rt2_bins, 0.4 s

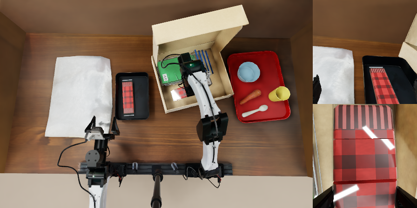R 410 -177 112, -8 -21 -97, -96 -24 13, 58. L 243 242 184, 100 -4 -8, -3 -99 12, 95. Camera 154 0 1056, 18 0 -98, 1 -100 0

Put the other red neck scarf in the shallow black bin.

0 125 170 141 127 126 175 147 128 128 128 128 128 128 0
